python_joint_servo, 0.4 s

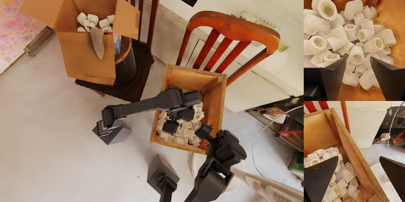R joints 0 69 74 -45 -1 0, 350 -226 288, 76 2 -65, 2 -100 -1, 85. L joints -37 112 117 -85 19 31, 286 -52 211, -7 -35 -93, -93 -33 19, 47. Camera 150 -7 911, 18 15 -97, 65 -76 0
right.servo_j([0.008, 1.210, 1.290, -0.780, -0.016, -0.002])
right.gripper.move(0.085)
left.servo_j([-0.638, 1.958, 2.035, -1.478, 0.331, 0.534])
left.gripper.move(0.047)

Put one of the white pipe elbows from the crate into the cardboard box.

left.servo_j([-0.658, 1.958, 1.952, -1.401, 0.328, 0.518])
left.gripper.move(0.004)
